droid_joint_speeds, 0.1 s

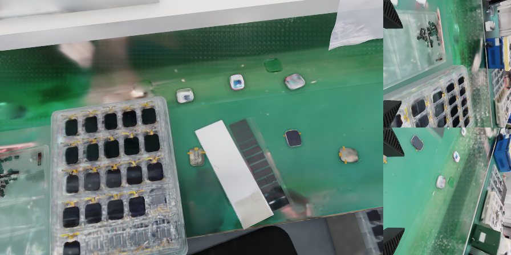R joints 42 -8 -63 -140 -13 40 68, 271 -464 152, 76 27 -59, 36 -93 4, 108. L joints 34 10 61 -134 5 37 -75, 274 445 134, 75 -33 -57, -41 -91 -1, 108. Camera 174 68 753, 35 -12 -93, -32 -95 0

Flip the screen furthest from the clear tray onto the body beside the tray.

[0.13, -0.15, 0.15, 0.15, 0.12, -0.24, 0.15, 0.00, 0.00, -0.02, -0.04, -0.26, 0.04, 0.41, -0.01, 0.00]
